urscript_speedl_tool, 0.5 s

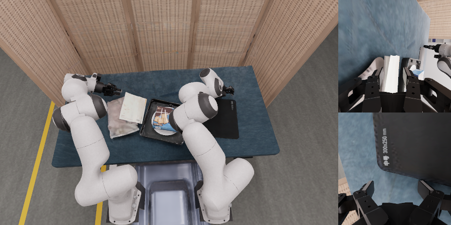R 381 1176 763, 58 81 3, -81 58 9, 77. L -371 1125 767, 87 49 2, 49 -87 2, 36. Camera 1209, -2 88 47, 100 2 0

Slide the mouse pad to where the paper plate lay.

speedl(in_tool([0.042, 0.001, -0.006, 0.00, 0.00, 0.00]), a=5) # right
rq_move(26) # right
speedl(in_tool([0.000, 0.000, 0.000, 0.00, 0.00, 0.00]), a=5) # left
rq_move(147) # left
